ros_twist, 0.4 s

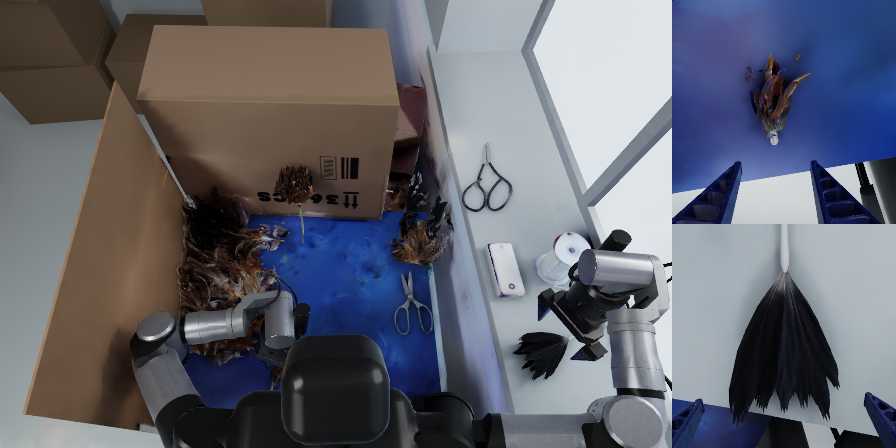R 210 -544 313, -13 -3 -99, -91 -40 14, 103. L 209 138 84, -18 12 -98, -35 -94 -5, 47. Camera -28 -31 1312, 49 -1 -87, -4 -100 -1

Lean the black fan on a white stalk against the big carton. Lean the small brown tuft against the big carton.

right_twist: {linear: {x: -0.019, y: -0.013, z: -0.128}, angular: {x: 0.10, y: 0.01, z: -0.04}}
right_gripper: {position: 0.103}
left_twist: {linear: {x: -0.023, y: 0.025, z: -0.117}, angular: {x: 0.00, y: -0.01, z: -0.10}}
left_gripper: {position: 0.046}
